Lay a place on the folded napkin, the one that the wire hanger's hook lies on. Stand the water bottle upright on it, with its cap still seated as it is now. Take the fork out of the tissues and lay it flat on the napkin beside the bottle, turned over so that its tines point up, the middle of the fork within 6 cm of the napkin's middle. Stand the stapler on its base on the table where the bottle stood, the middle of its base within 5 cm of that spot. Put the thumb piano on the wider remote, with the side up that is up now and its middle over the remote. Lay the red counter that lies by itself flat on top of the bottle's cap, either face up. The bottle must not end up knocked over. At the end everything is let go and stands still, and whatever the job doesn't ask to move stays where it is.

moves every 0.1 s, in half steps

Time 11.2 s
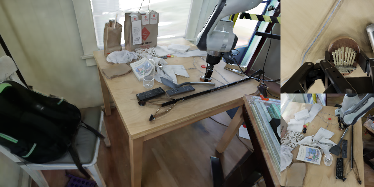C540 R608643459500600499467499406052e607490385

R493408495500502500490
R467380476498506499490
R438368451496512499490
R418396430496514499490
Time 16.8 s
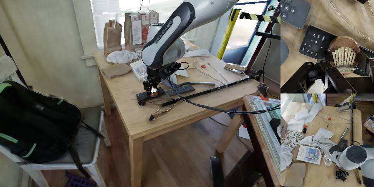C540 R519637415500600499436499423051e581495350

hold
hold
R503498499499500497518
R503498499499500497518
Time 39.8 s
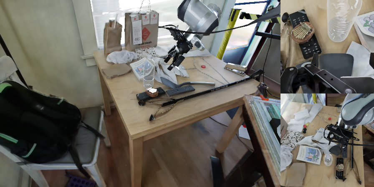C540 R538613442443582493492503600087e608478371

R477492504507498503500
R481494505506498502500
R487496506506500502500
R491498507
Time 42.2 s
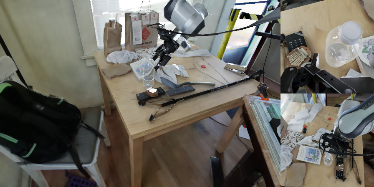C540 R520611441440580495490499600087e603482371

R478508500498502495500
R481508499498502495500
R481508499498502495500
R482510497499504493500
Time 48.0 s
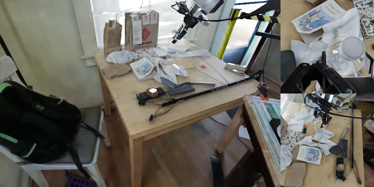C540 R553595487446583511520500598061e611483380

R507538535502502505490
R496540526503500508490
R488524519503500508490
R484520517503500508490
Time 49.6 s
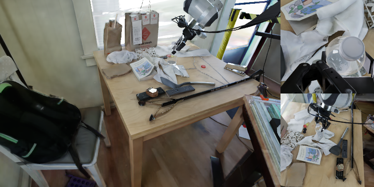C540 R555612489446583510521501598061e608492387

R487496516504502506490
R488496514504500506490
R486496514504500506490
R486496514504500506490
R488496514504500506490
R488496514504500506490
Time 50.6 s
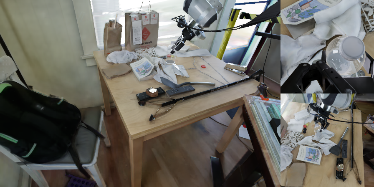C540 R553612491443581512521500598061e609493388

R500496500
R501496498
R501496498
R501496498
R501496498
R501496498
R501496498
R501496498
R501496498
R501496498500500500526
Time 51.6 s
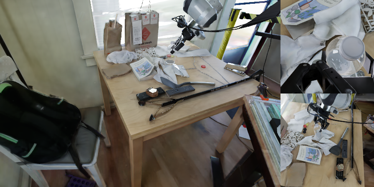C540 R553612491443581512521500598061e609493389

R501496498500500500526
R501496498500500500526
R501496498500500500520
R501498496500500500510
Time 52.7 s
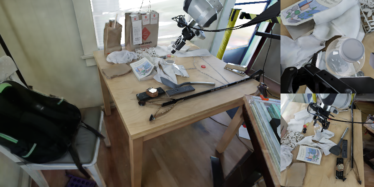C540 R553612491443581512521500598087e609493388

hold
hold
hold
R512500496
R524500494
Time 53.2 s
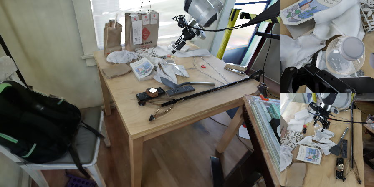C540 R554611491443581513521500598087e609492388

R549500490
R573500484
R571498485
R578496482503486499500
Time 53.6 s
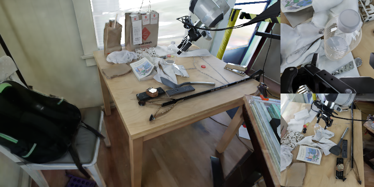C540 R564612490444582513521498598087e612489388

R581494481505474498500
R564494480503472497500
R569496483504464495500
R573500484507456492500
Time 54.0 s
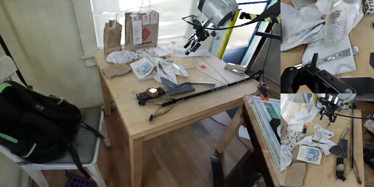C540 R575612489444582510508494599087e616487388

R579502486510450491500
R582504490510448491500
R579506491510446491500
R577506492510446491500
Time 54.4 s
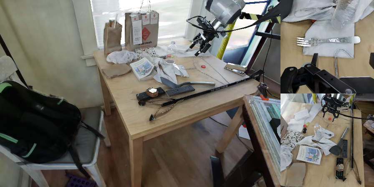C540 R587612487447585502483487598087e620486390

R572506497510446491500
R568504502511446489500
R568504503511446489500
R567506505511444489500
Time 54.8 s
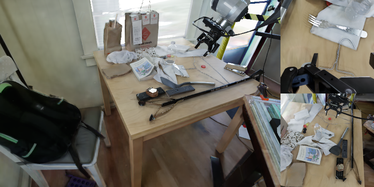C540 R598612486451587495458481589087e624486391

R569510506511444489500
R570512509509446488500
R572514509510446487500
R571516511510446487500
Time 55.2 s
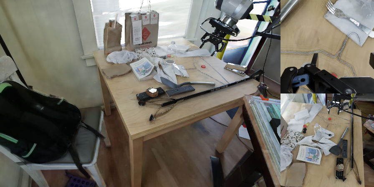C540 R607612486456589490435477573087e626486392

R571518511510446487500
R571520511510446487500
R571520511510446487500
R573520512510446485500
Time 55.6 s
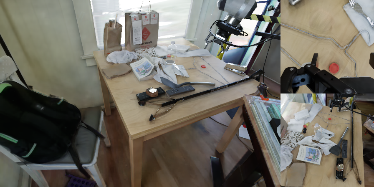C540 R616613486464592487418475551087e628487393

R573518512510446485500
R575518513510446485500
R576518513510446485500
R578518516512446486500
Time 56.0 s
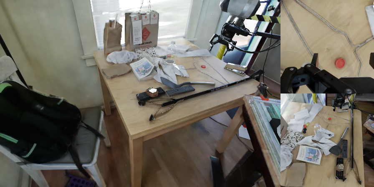C540 R625614485472595485406476526087e630487394

R579518517512446486500
R581518518513446484500
R584518516515448484500
R585518515515448484500
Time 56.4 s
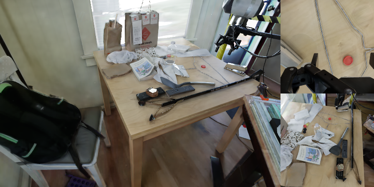C540 R635614487480597486402480499087e632487394

R586518511515448484500
R588516507513446484500
R588514505513446484500
R590510506514448486500
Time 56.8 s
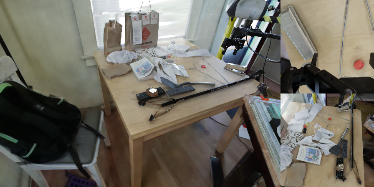C540 R647617487489599490405486472087e634487395

R591508504514450486500
R585504502513454488500
R571500500511462489500
R558498502508468490500
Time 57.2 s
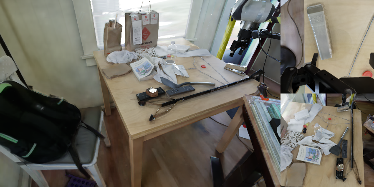C540 R658618487495600494413493452087e636486395

R548498504506474491500
R541500506505478493500
R536500506505482493500
R533500504504484495500
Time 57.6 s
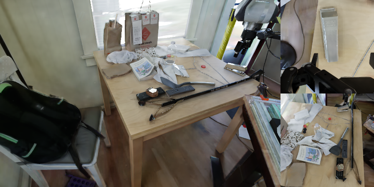C540 R664618487497600497418496443087e638485395

R526500506504486495500
R524500505504488495500
R521500506504488495500
R524500505501488496500
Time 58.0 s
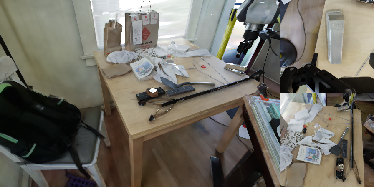C540 R667618487498600498421497439087e639485395

R519498506501492496500
R515498506501494496500
R510498508
R506498507
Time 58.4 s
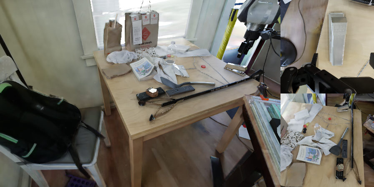C540 R668618487499600498422498438087e640485395

R506498507
R506498507
R506498507
R505500504
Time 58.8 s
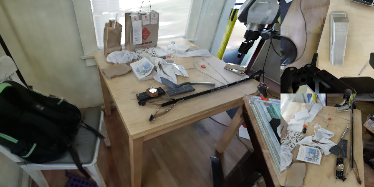C540 R668618487500600499423499436087e640485395

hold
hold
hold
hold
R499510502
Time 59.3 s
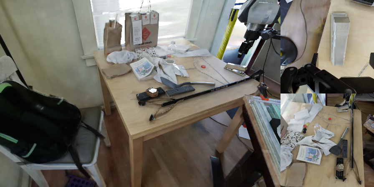C540 R669618488500600499423499436087e641485395

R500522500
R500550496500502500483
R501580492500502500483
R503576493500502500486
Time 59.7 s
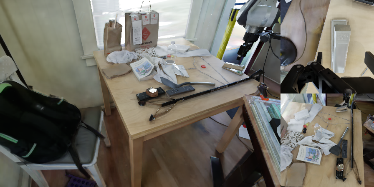C540 R668623487500600499423499436072e641487396

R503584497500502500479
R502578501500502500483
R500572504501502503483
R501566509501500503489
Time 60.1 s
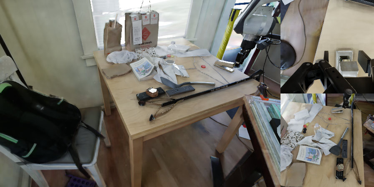C540 R668633485501600498422499437054e641491400

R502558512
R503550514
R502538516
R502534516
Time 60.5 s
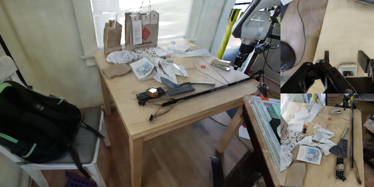C540 R668638485501600498422499437053e642495402

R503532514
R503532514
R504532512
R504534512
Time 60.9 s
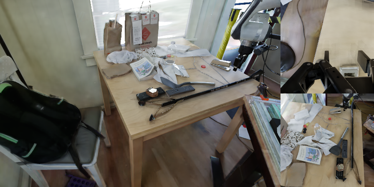C540 R668640485501600498422499438053e642496403

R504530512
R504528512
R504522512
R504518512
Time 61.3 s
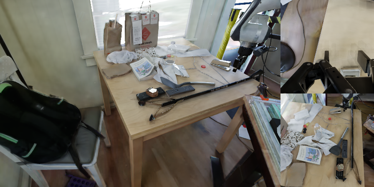C540 R668642485501600498422499438053e642497404

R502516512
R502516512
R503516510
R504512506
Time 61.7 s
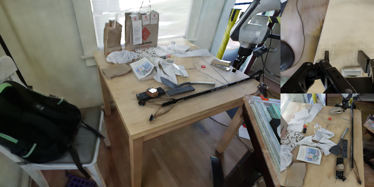C540 R668644486499600499422499437053e642499404

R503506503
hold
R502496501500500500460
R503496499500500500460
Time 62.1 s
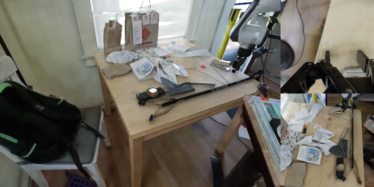C540 R668644487499600499423499436045e642500405

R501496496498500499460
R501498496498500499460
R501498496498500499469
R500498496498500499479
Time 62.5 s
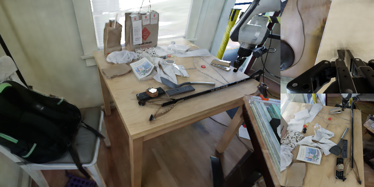C540 R669644487499600499423499437006e642500405

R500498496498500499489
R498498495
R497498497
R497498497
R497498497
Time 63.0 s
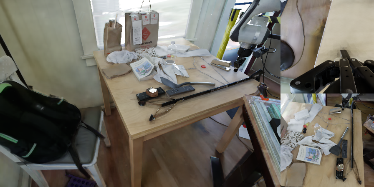C540 R669644487499600499423499436000e642500405

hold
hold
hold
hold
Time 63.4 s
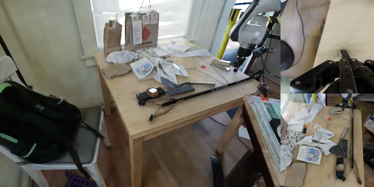C540 R668644486500600498423499436000e642500405

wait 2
R501486498
R501474498
R500438500500502500514
R499406497500500500507
R494372498500500500526
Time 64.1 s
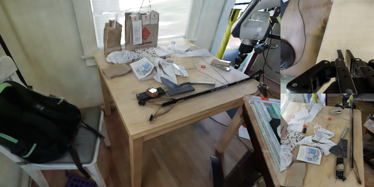C540 R669637488500600498423499436010e641496403

R487350495500500500517
R463386507500502500540
R442430522500502500531
R432474531500500500522
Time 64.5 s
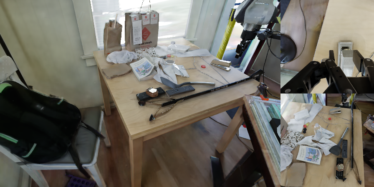C540 R664619492499600499424499436042e640487396

R448502529499500497512
R456514534499500497510
R465520538499502497507
R469522539499502497508
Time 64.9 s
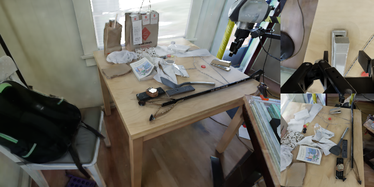C540 R656619495499600499424499435056e637489397

R472522538
R475520535
R478518532
R486516524
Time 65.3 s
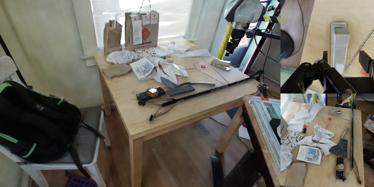C540 R653620498500600498424499435058e635492399

R487516523
R487516521
R485514522
R482514523
